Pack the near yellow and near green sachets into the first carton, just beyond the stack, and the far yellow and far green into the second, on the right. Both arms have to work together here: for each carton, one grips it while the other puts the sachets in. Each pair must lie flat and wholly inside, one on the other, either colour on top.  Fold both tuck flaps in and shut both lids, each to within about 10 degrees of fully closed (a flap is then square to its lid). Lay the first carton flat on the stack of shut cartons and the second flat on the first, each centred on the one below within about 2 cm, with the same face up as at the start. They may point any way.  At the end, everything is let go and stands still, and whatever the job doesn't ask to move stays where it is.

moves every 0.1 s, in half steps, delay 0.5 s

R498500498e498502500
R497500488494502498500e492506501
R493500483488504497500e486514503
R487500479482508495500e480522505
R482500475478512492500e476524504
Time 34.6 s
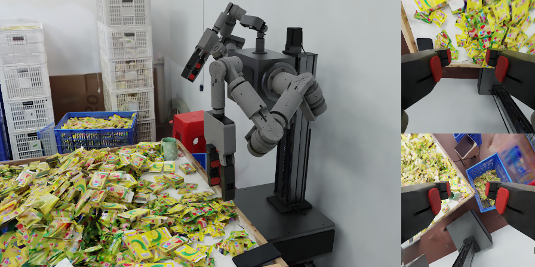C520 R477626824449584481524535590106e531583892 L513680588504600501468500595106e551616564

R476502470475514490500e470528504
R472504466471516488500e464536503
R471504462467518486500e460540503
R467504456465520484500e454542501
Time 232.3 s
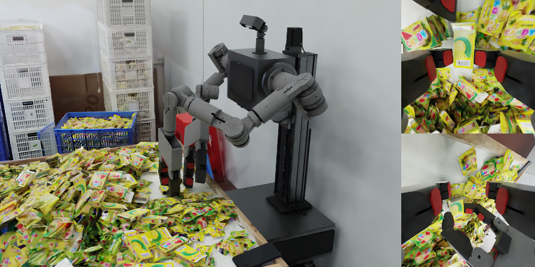C520 R486707658496577436543444429106e488660783 L460715648495598518533518407028e525625602

R559522462497498486500e515504489
R543510481499498490500e510504495
R565522462497498484500e517504489
R513508493
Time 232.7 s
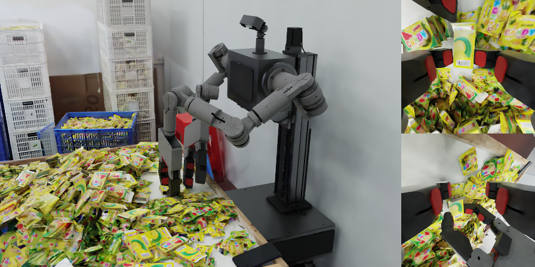C520 R486707657496577436545444430106e488660783 L460715648495598518533518407028e525625602

R552520474499498486500e513504493
R556512476497496488500e508502495
R564520466497496484500e513504491
R521498489
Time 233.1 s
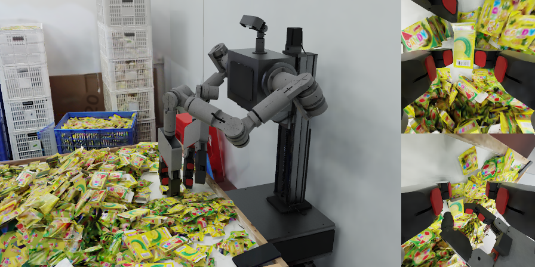C520 R487707657496577436545444430106e488660783 L460715648495598518533518407028e525625602

R556522476499500484500e513504491
R541512485499498490500e502500496
R519512491
R530514498503500492500
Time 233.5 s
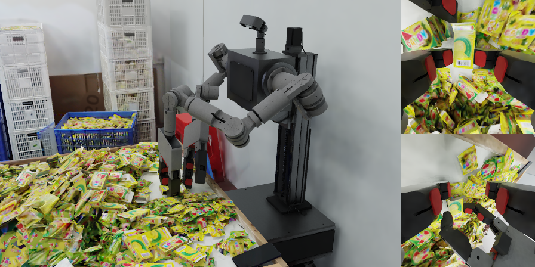C520 R486707656496576436545444431106e488660783 L460715648495598518533518407028e525625602

R512504497
R528518494503500492500
R508504497
R537518491501498492500
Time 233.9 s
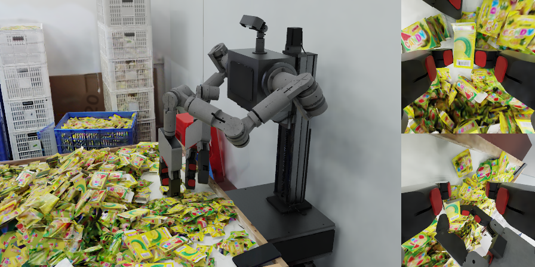C520 R490707654498576435544442431106e489660782 L460715647496598517533518407028e525625602

R524510496e500500498
R543518485501498490500
R529510492500498494500e504500494
R513506493
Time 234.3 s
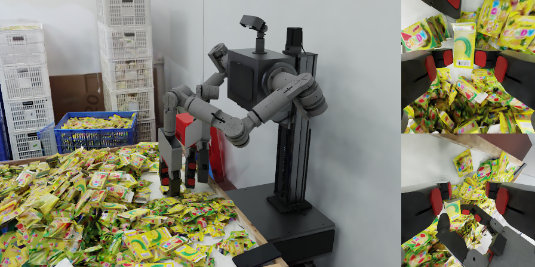C520 R489707655498576435544442431106e489660783 L460715648496598517533518407028e525625602

R544518479499498490500e507500492
R553518484501496492500e507500492
R556518472499496488500e507500490
R563508464497494490500e509500489
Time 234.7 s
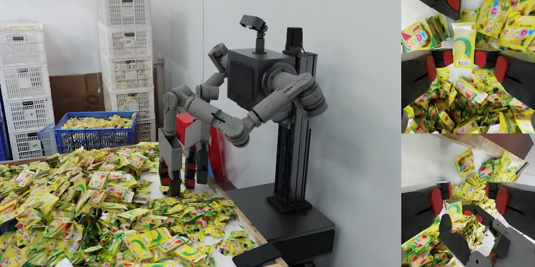C520 R488707656497576435543443431106e489661782 L460715648496598517533518407028e525625602

R517500491
R556522472499496488500e511504491
R564518476499496488500e510504495
R567520465497496486500e511502491
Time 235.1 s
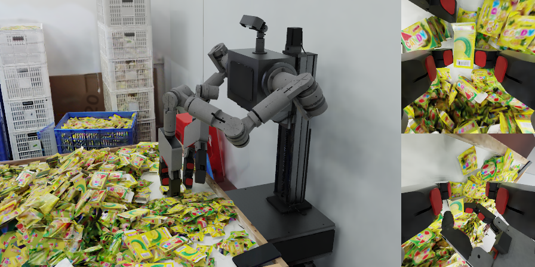C520 R487708656496577436544444430106e488660783 L460715648496598517533518407028e525625602

R545510483499496492500e506502496
R566520467497498484500e513504491
R545510483499498490500e508504495
R568520467497498482500e515504491
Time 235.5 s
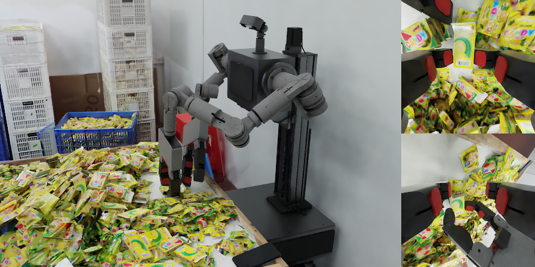C520 R486707657495577436544444430106e488660783 L460715648496598517533518407028e525625602

R545510483499498490500e508504497
R568520467497498482500e515504491
R549510483499498488500e508504497
R572520467497498482500e515504491
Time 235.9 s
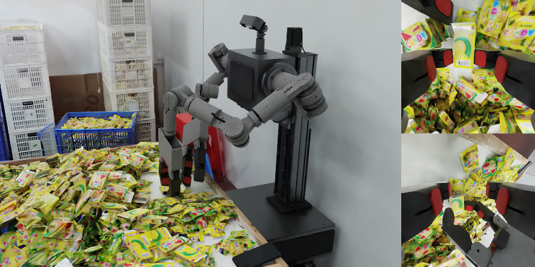C520 R485707657495577436545445430106e488660783 L460715648496598517533518407028e525625602

R547510485499498490500e510504497
R572520467497498482500e517506491
R519508493
R570518467497498482500e515506491
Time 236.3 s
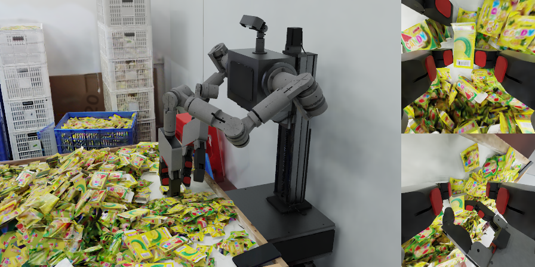C520 R485707657495577436545445430106e488660783 L460715648496598517533518407028e525625602

R527498486496500494500e498498498
R564520476499500482500e506502494
R554512478497500486500e506502494
R574520469497498480500e511502491
